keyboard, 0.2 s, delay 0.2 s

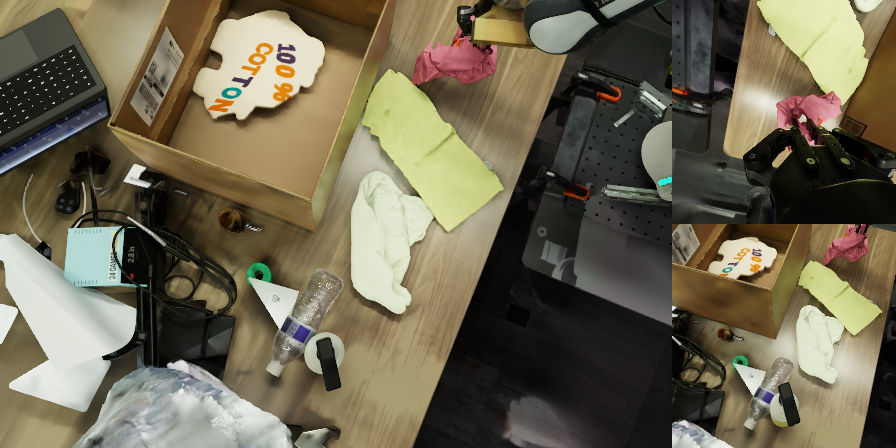R 286 998 556, -1 100 -2, -100 -1 9, 22. Camera 1153, 1 98 20, 100 -1 0

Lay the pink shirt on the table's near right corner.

> d37 f27 w17 i1 l1 x21
